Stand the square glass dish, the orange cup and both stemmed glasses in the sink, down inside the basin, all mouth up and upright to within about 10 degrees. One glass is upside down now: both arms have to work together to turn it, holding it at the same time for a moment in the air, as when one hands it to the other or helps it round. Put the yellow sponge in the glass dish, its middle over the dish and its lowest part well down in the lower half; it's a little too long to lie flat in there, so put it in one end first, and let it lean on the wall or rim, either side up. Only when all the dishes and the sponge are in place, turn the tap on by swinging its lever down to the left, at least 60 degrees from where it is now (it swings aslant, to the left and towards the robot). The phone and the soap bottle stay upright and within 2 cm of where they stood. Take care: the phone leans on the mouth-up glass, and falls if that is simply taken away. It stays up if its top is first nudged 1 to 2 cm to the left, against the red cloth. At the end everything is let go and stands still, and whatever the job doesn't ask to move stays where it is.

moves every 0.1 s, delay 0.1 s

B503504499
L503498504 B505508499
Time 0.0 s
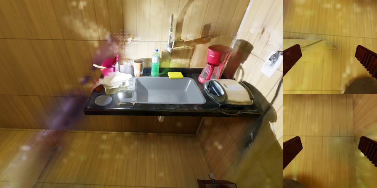C537 R600730340501586551600500499092e603650211 L402733322503586551600496501092e395647194 E500536

L503498504 B508512498
L502498503 B510516498
L502498503 B511517498
L502498502 B511517498
L502499501 B511517498
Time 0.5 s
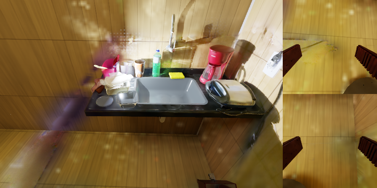C537 R599730339500586551600500500092e603651209 L401734319502586551600496503092e395648190 E500536

B511517498
B511517497
B511517497
B511517498
B511517498
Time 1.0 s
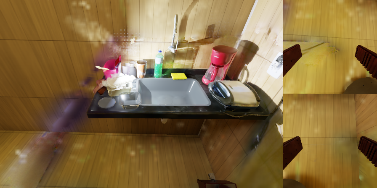C537 R601731335500586551600500499092e605652206 L403735317503586551600496502092e397649189 E500536

B511517498
B511517498
B511517498
B511517498
B511517497
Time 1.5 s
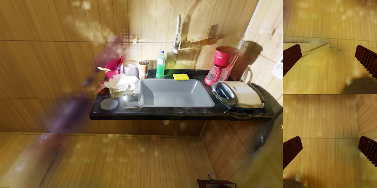C536 R601729338500586551600500499092e605650209 L403733319503586551600496502092e397647191 E500536

B511517497
B511517497
B510517498
B510517498
B511517498
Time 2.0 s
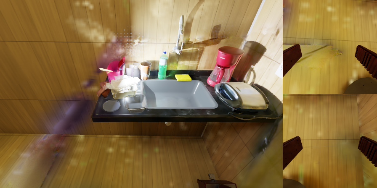C537 R603731336500586551600500499092e607651206 L405734317503586551600496502092e399648189 E500536

B511517498
B511517498
B511517498
B511517498
B511517498
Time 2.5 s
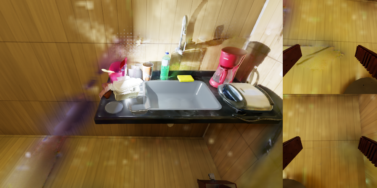C537 R601733335501586551600500498092e604654206 L403737318503586551600496501092e396650190 E500536

B511517498
B511517497
B511517497
B511517498
B511517498
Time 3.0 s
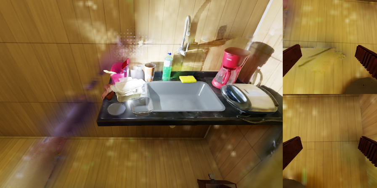C537 R602729336500586551600500499092e605650207 L403733318503586551600496502092e397647190 E500536

B511517498
B511517498
B511517498
B511517497
B511517497
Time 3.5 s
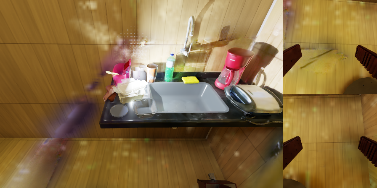C537 R603731337500586551600500499092e606652208 L405735319503586551600496502092e398649191 E500536

B511517498
B511517498
B511517498
B511517498
B511517498
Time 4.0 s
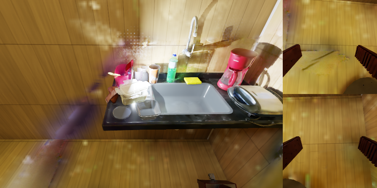C537 R597732335500586551600500499092e601653206 L399735317503586551600496502092e393649189 E500536

B511517497
B511517497
B511517498
B510517498
B510517498
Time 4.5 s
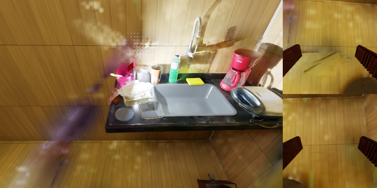C536 R602728336500586551600500499092e606649207 L404732317503586551600496502092e398645189 E500536

B511517498
B511517498
B511517498
B508513498
B506509499
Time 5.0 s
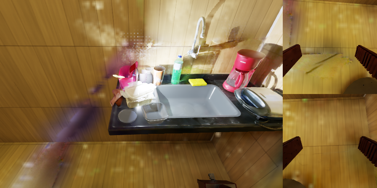C537 R602732336501586551600500498092e605652206 L404735319503586551600496501092e397649190 E500536

B503505499
hold
hold
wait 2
R504498500e503500500
R515496499e510499498
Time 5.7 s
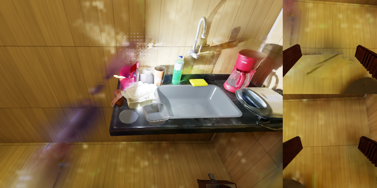C537 R600731333501586551600500498092e603652203 L402735317503586551600496501092e394648189 E500536

R531492498500501498500e521497497
R546486496500502497500e532494495
R557480495500501497500e541490493
R566473494500500496500e549485492
R571465494501500495500e555480491
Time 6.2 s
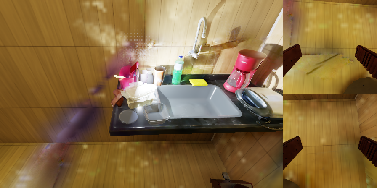C537 R621724331505586551600497496092e618648201 L402735317503586551600496501092e394648189 E500536

R575456493501499495500e561473490
R574447491500498494500e564465491
R567439491499497494500e564457491
R561431490499495493500e565448492
R552428489498493493500e561441492
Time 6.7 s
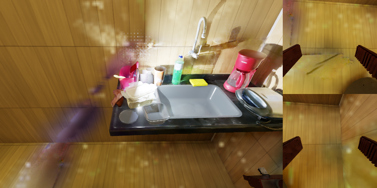C537 R657697326511585551599488500092e649630196 L402735317503586551600496501092e394648189 E500536

R543424488497491492500e558432494
R531422487496490492500e553425496
R518424483494489492500e545419498
R507428481492489492500e536417501
R499432479491488492500e528414505
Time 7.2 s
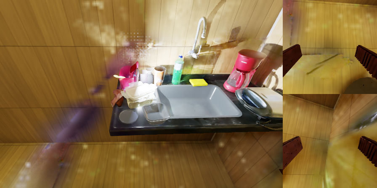C537 R673657319513588546595476519092e677592194 L402735317503586551600496501092e394648189 E500536

R491440477490488492500e519416506
R485448474488488492500e511417510
R484453471487489491500e502423510
R482459471487490491500e496427512
R481467470487490492500e491433512
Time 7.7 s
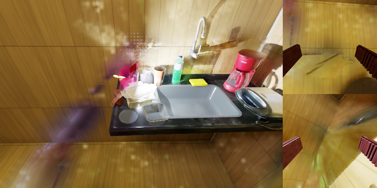C537 R666627305517594530584470545092e684549197 L402735317503586551600496501092e394648189 E500536

R481471470487491493500e488438512
R484477472488494493500e486448512
R486481475489495494500e485456512
R489486479491495495500e487466509
R493491485494497496500e490477506
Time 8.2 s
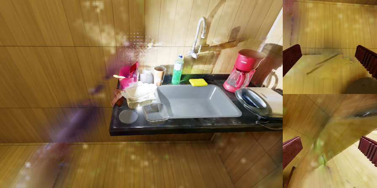C537 R657614290525596511574473562092e678521203 L402735317503586551600496501092e394648189 E500536

R496494491496498498500e494486504
R499498497e498495501
hold
hold
hold
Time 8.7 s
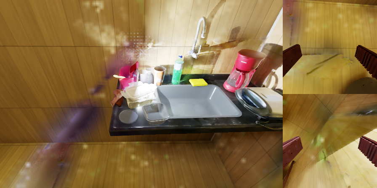C537 R655612287528596507571475565092e675514206 L402735317503586551600496501092e392648189 E500536

hold
R484498506499496500500 L497483502502504499500
R469495512498492501500 L495466503505508499500
R449492518496486501500 L491446502508514498500
R432490524494481501500 L487428503510518497500
R427490526493480501500 L485422504510519497500
R427490526494480501500 L485422504510519498500
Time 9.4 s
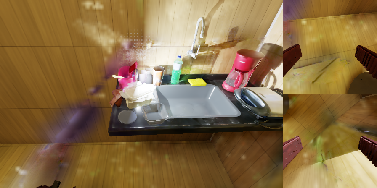C537 R631608296524597506554481582092e666503226 L398707321520578560597493476092e370640185 E500536

R428490526494480502500 L486422504511519497500
R429491524494480502500 L484424504511519498500
R428492521495477502500 L485424504510519498500
R426493519495474503500 L484424505510519498500
R428495515496471504495 L489421505510519497500
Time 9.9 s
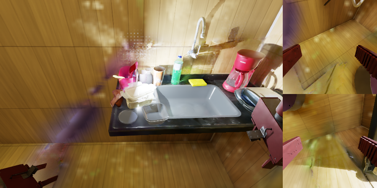C537 R592603310518598505517492598092e646495255 L393666322548563561581496441092e334616188 E500536

R433497511497470505495 L491419504510518497500
R440499506498470505493 L498419502510518496500
R444500502499470505495 L503419502510518496500
R450502499500470505493 L511419500510517495500
R456503497500471506494 L516421499510516495500
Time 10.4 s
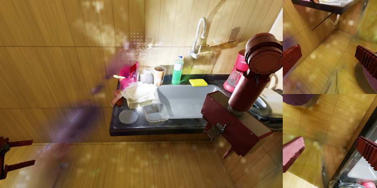C537 R559602314505600507461495592082e633497271 L392624323572548551556505417092e322603197 E500536

R460504493500471506492 L524424497510515496500
R463505491501471506494 L531426495509514496500
R465505490501471507492 L539429492508513496500
R468506489501471507493 L543433492508512495500
R468507488501471507492 L550439492507511497500
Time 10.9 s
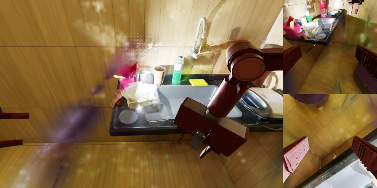C537 R538604311488599507418486556069e630504279 L408585320587534536533515407092e321604219 E500536

R469506488501471507494 L555443494506509499500
R469506487501471507492 L561450502503509505492
R469507487501471507493 L565457511501509511492
R469507488501471507491 L562480525498507520483
R469507487501471507493 L556496536495504527485
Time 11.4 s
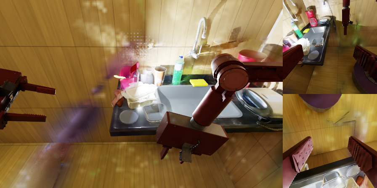C537 R521608304473596498404473503055e628515287 L439561321588542521514519403082e330595258 E500536

R476505489500478506495 L545511541493502530482
R482504492500484504500 L537522542493500530486
R492502496500492502500 L532526541493499529483
R498500499 L526532542491498530486
L527531542491498530482
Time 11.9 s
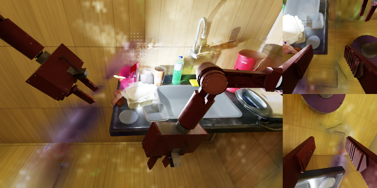C537 R511610301467594489410466472048e624523293 L460573343552585511506509401051e360566297 E500536

L529531542491498529485
L521524533493498523488
L517516522496499517492
L510508511498500509500
L503502502
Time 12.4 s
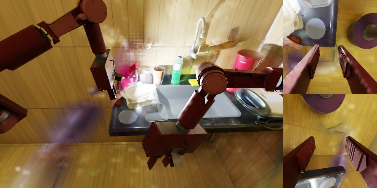C537 R511610301467594489410466473048e624523293 L471586360512599500507499400031e397548309 E500536

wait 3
B506500500
B511499499
B516498499
B519497498
B520497498
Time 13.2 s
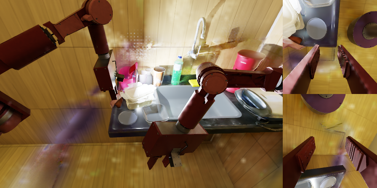C537 R514612302467594489410466472048e627526295 L474589361511599500507499400030e402550309 E500536

B520496497
B519496498
B519496498
B519496497
B520496497
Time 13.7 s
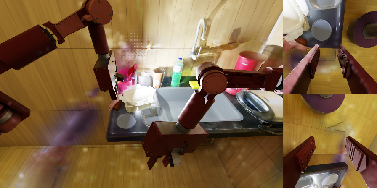C537 R514609301467594489411466471048e627523295 L474586360511599500508499400030e402547307 E500536

B520496497
B520496497
B520496497
B520496497
B520496498
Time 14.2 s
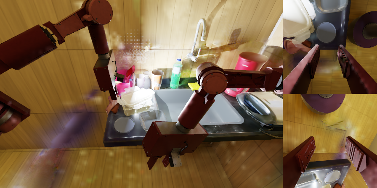C536 R515607304467594489410466473048e628521296 L476584363511599500507499400030e403545311 E500536

B520496497
B519496497
B519496497
B519496497
B520496497
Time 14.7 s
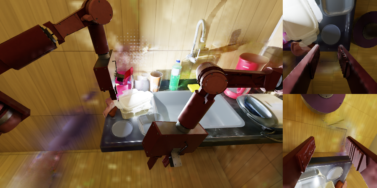C537 R513611305467594489411466471048e626524299 L473588364511599500508499400030e401549311 E500536

B520496498
B520496498
B520496498
B520496497
B520496497
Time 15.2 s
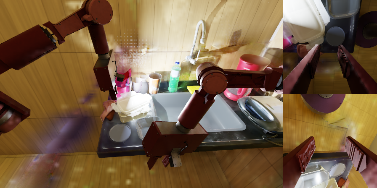C536 R514605308467594489410466472048e627519301 L474582367511599500507499400030e402543315 E500536

B520496497
B519496497
B519496497
B519496497
B520496497
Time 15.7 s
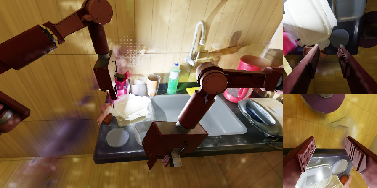C537 R517612306467594489410466472048e630526299 L477589365511599500507499400030e405550313 E500536

B520496497
B520496497
B520496497
B520496498
B520495498
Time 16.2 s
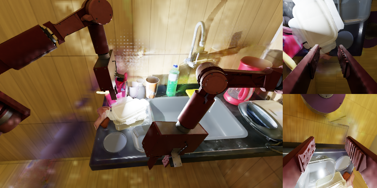C537 R512610304467594489410466472048e625524297 L472587364511599500507499400030e400548312 E500536

B520495497
B519496497
B519496497
B519496497
B520496497
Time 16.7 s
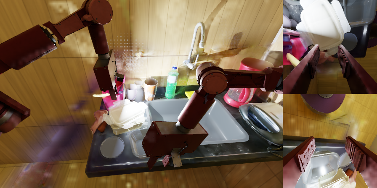C536 R514612303467594489410466472048e627525296 L474589362511599500508499400030e402550310 E500536

B520496497
B520496497
B520496497
B520496497
B520496498
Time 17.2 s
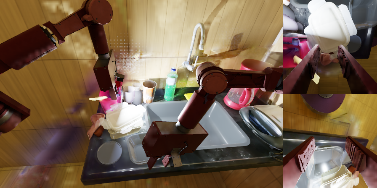C537 R515610302467594489411466471048e628523296 L474587362511599500508499400030e403548309 E500536

B520496498
B520496498
B520496497
B519496497
B519496497
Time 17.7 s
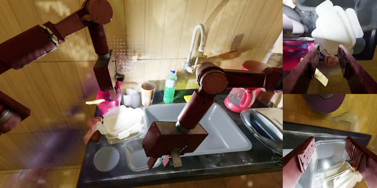C537 R516612303467594489411466472048e629525296 L476589362511599500508499400030e404550309 E500536

B519496497
B520496497
B520496497
B520496497
B520496497
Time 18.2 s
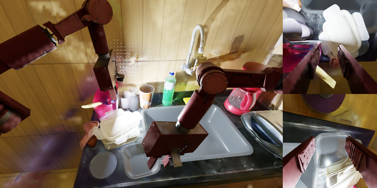C536 R513608304467594489411466472048e626521297 L473585363511599500508499400030e401546310 E500536

B520496497
B520496497
B520496498
B520496498
B519496497
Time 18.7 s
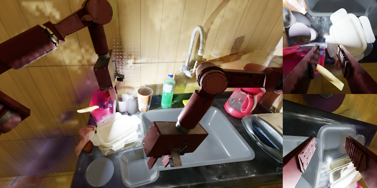C536 R515610301468594488411466471048e628523295 L474587360511599500509499400030e402548306 E500536

B519496497
B519496497
B520496497
B520496497
B520496497
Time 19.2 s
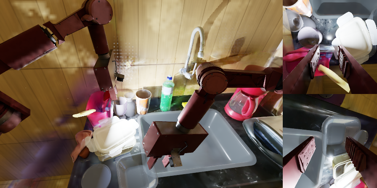C537 R510607305467594489410466472048e623521298 L470584364511599500507499400030e398545312 E500536

B520496497
B520496498
B515497498
B510498499
B505498499
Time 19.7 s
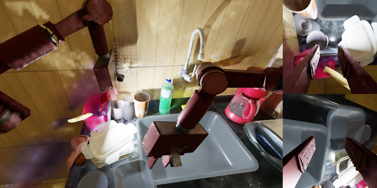C537 R514610303467594489410466472048e627523296 L474587362511599500507499400030e402548309 E500537

hold
hold
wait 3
E457562
E457562
E484523
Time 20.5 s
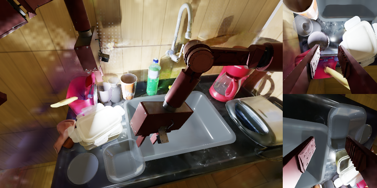C544 R511612299468594486413466465048e624525301 L467589355511599501515499401030e399550296 E494544

hold
hold
R498509498500501500500
R497518496501503499500
R495527493501503499500
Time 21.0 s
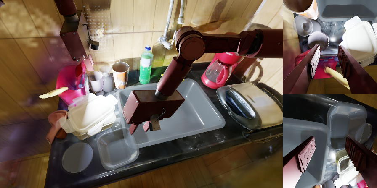C549 R507612298469594486414465462048e620525307 L461587352511599501520499402030e396548290 E492548

R494534492500503500500
R493531494
R492527495
R493521496
R495515497
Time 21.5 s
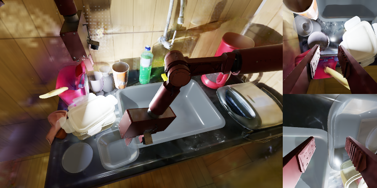C549 R504627295469594487413466465048e615529309 L461587352511599501520499402030e396548290 E492548

R497507499500500500460
R500502499500500500460
R500500500500500500473
R500500500500500500488
hold
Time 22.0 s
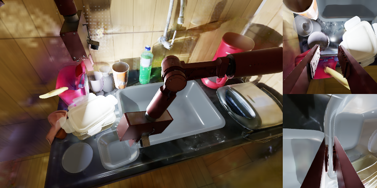C549 R502630294468594487413465465004e614530310 L461587352511599501520499402030e396548290 E492548

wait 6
R503494499
R507488497
R526488498
R543489498
R551491508501509500497
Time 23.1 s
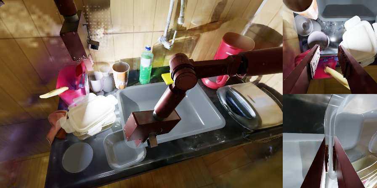C549 R511627293469594487412466465004e621528307 L461587352511599501520499402030e396548290 E492548

R553495517501518500497
R545496524500524500497
R535498528500528500497
R531498529501529501497
R530499529501529500497
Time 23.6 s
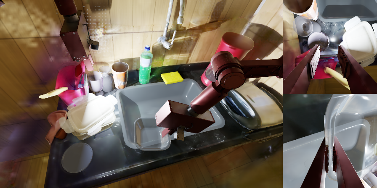C549 R535626304467595500406467503004e644522296 L461587352511599501520499402030e396548290 E492549

R529499529500529500497
R528499528500528500497
R529501530501529500497e506482484
R530502532501529500497e503482486
R534508536501527500497
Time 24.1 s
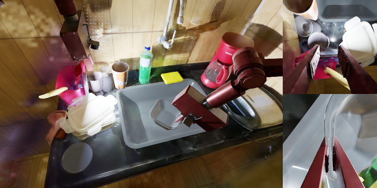C549 R551626319473595518422468554004e652515287 L461587352511599501520499402030e396548290 E492549

R536515538500525500497
R534523536500516500497
R530528535501509500497
R526532532500504500497
R524535528
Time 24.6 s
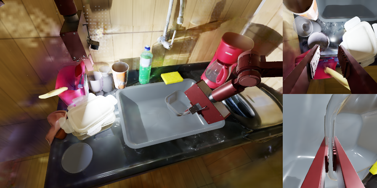C549 R569637338481594527443467576004e655518286 L461587352511599501520499402030e396548290 E492548

R518534520
R512531515
R506526507
R503524503
R500518501
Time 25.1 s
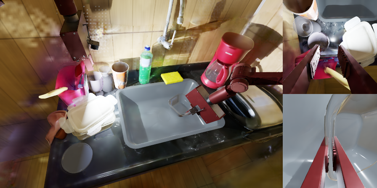C549 R576653346481595526444468576004e656527291 L461587352511599501520499402030e396548290 E492548

R500512501
R500506500
hold
hold
hold
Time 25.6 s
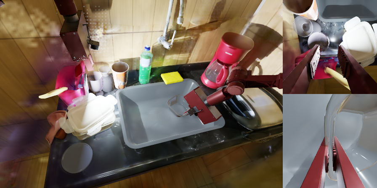C549 R575656348480594527444466576004e655529292 L461587352511599501520499402030e396549290 E492548

R500500500500500500521 L499508499
R500500500500500500521 L498516499
R502491497500500500509 L497526498
R503481495 L496535497
R504466496 L492526497
R504453497 L489516497
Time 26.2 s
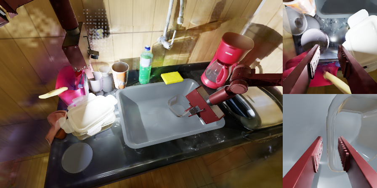C549 R577651346481594526444467576024e656527290 L459598351510599502520500402030e392555290 E492549

R494448516 L488507497
R485449533 L489501498
R480449540 L491500498
R479452543500502500500 L493500498
R480463546497506500520 L497500499
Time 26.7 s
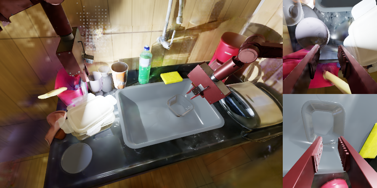C549 R572626359481595526445468577024e654520288 L454600350511599502520500402030e387559289 E492549

R484476548495509499520
R488487545495511499524 L503495502500500500506
R490497537495511499519 L506490505500500500506
R493501534495511498524 L507487509500500500518
R493502533494512498519 L507485512500500501516
